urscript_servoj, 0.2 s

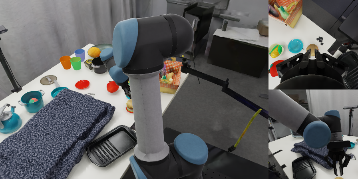R joints -220 -71 115 -131 -111 101, 413 -289 119, -29 -24 -93, -64 77 0, 16. Camera -49 472 892, 38 -67 -64, -87 -50 0
servoj([-3.8399, -1.2366, 2.0149, -2.2784, -1.9446, 1.7616])
rq_move(208)

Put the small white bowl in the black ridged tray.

servoj([-3.8450, -1.2150, 1.9771, -2.2584, -1.9358, 1.7557])
rq_move(207)
